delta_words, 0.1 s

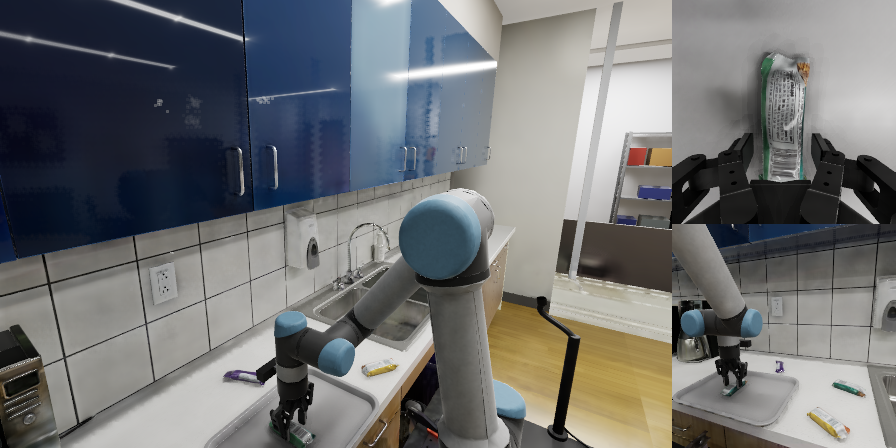R -106 688 711, 0 100 0, 58 0 82, 52. Camera 727, 0 23 97, 100 0 0

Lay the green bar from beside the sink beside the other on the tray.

R right 1 up 47 near 1 tipaway 0 open 33
